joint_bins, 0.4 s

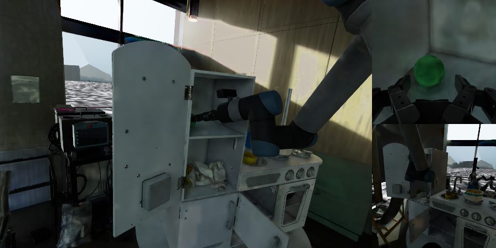R joints -198 -60 122 -219 -64 -10, 683 29 649, 93 16 -34, 17 -99 0, 72. Camera 143 510 780, 78 -59 -21, -59 -80 8

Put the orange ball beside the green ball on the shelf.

128 125 128 131 129 128 183
